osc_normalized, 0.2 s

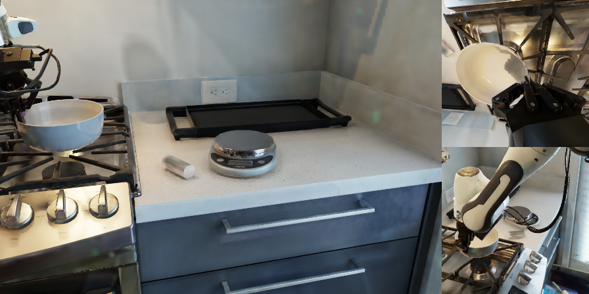R 598 188 119, 21 0 -98, -39 92 -8, 5. Camera -89 -389 369, 91 19 -36, 21 -98 0

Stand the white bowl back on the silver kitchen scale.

[-0.001, 0.000, -0.003, 0.000, 0.000, 0.000, 0.99]
